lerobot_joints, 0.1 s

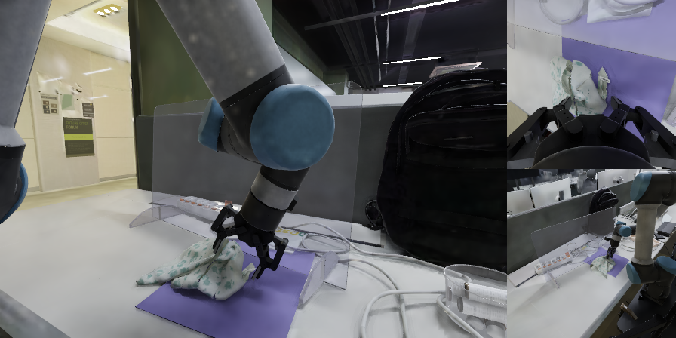R joints -222 -72 129 -129 -71 -53, 412 -86 48, 0 45 -89, 13 -89 -45, 83. Camera 14 -324 295, 88 45 -13, 45 -89 1
{"j1.pos": -222.5, "j2.pos": -71.5, "j3.pos": 129.3, "j4.pos": -128.7, "j5.pos": -71.0, "j6.pos": -53.3, "grip.pos": 97}

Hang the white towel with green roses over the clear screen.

{"j1.pos": -223.5, "j2.pos": -71.0, "j3.pos": 130.4, "j4.pos": -131.5, "j5.pos": -67.6, "j6.pos": -53.4, "grip.pos": 97}
